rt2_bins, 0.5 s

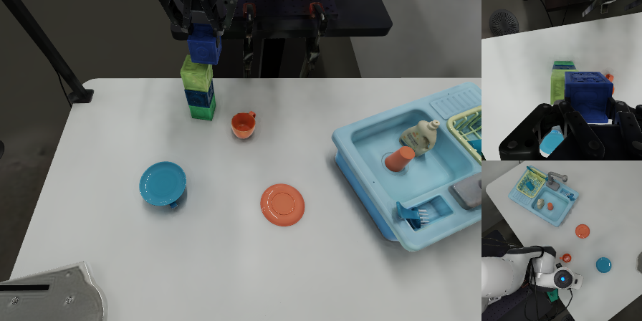R 362 -204 211, 2 2 -100, 18 98 2, 45. Camera 813 -144 558, -46 1 -89, 3 100 0

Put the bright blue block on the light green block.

0 128 124 120 127 129 126 239
